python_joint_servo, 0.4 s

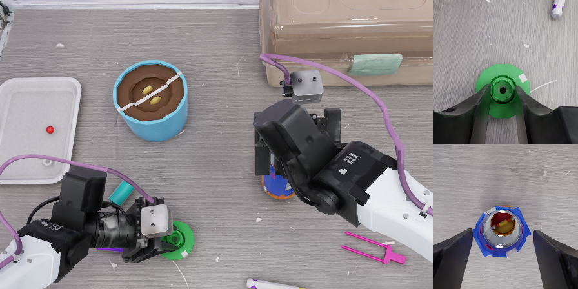R joints 45 89 70 -33 28 31, 319 -81 156, 71 5 -70, 7 -100 0, 77. L joints -16 73 22 -5 53 49, 195 125 47, 11 -86 -49, -99 -12 0, 30. Camera 0 8 856, 42 4 -90, 2 -100 -4
right.servo_j([0.779, 1.554, 1.216, -0.577, 0.490, 0.540])
right.gripper.move(0.077)
left.servo_j([-0.276, 1.268, 0.391, -0.095, 0.917, 0.859])
left.gripper.move(0.030)

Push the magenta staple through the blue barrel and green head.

right.servo_j([0.797, 1.504, 1.294, -0.759, 0.457, 0.442])
right.gripper.move(0.078)
left.servo_j([-0.280, 1.235, 0.426, -0.189, 0.919, 0.854])
left.gripper.move(0.017)
